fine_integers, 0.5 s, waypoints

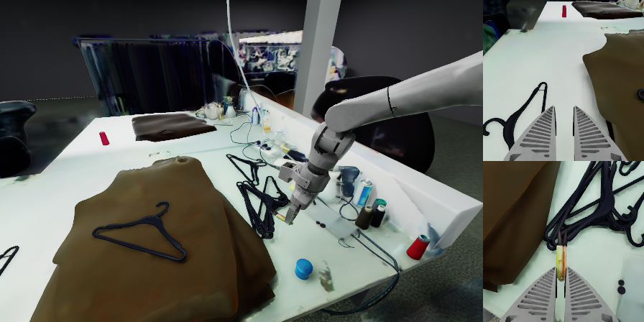R 373 -151 126, 14 16 -98, 73 -68 0, 15. L 197 724 166, 67 22 -71, 31 -95 0, 33. Base. Camera -120 23 649, 87 -1 -50, -1 -100 0
37332,-15081,12595,-27854,-12176,-2921,1452,19750,72374,16627,-27610,-4370,-11473,3262,0,0,0

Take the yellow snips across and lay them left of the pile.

48052,-5400,17781,-25165,-16548,-6747,0,19774,72390,16638,-27607,-4367,-11476,3354,-3,0,2
